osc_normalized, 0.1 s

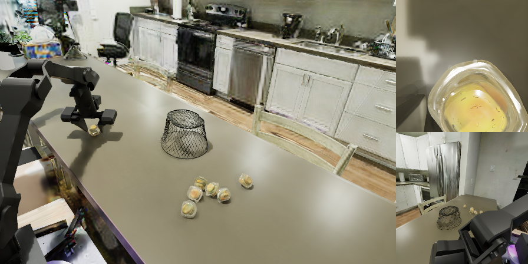R 363 381 21, 19 20 -96, 72 -69 0, 55. Camera 59 -506 517, 60 63 -49, 74 -67 5

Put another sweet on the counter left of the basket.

[-0.010, -0.027, 0.058, 0.001, -0.001, -0.005, -0.29]
